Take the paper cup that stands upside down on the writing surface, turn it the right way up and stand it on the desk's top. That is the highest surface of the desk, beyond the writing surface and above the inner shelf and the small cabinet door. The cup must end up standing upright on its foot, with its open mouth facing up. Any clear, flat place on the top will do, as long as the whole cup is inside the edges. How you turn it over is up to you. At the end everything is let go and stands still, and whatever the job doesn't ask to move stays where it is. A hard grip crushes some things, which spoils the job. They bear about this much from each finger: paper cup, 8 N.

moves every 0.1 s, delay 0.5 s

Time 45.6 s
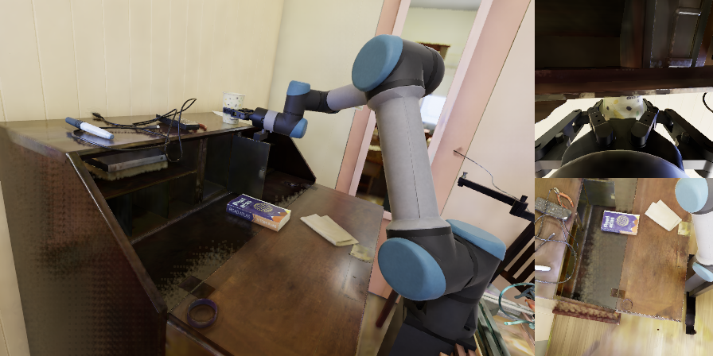C519 R465529523406495534466500406071

R500502500
R500502500
R500502499
R500502499
R500502499
hold
hold
R500501500499500500514
R500501500499500500514
R500501500500500500514
R500501500500500500514
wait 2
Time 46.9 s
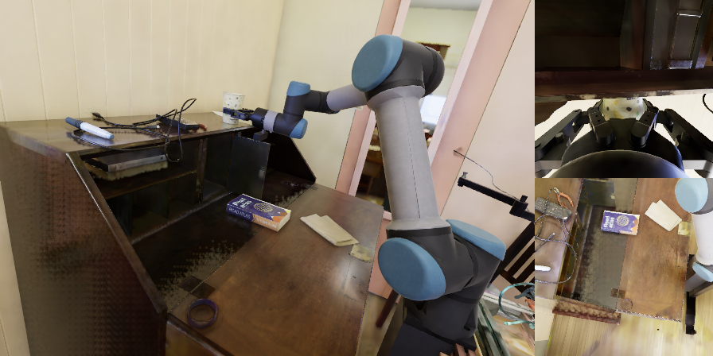C519 R465529523406494534466500406071

hold
R500498500
hold
hold
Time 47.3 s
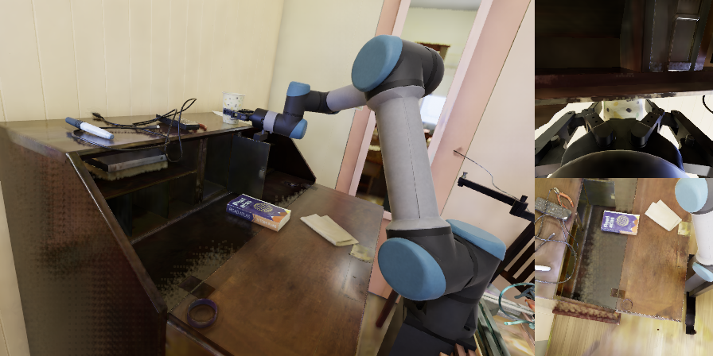C519 R465530523406495534466500406085

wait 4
R516491496
R551477485
R583465471
R590463465
R572471470
R547481478
R526490487
R512495493
R505497497
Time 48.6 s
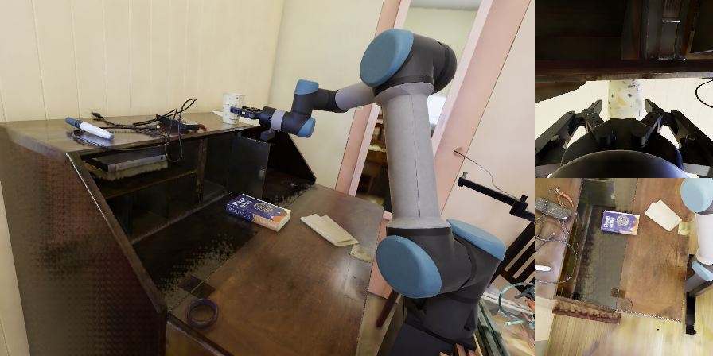C519 R475525520406495534466500406085

hold
R497500502
R495501503
R495502503
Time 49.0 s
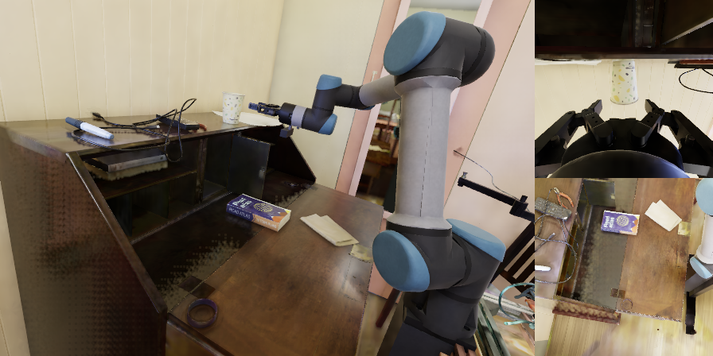C519 R489520514406494534466500406085

R496502502
R496503501
R498502501
R499502500
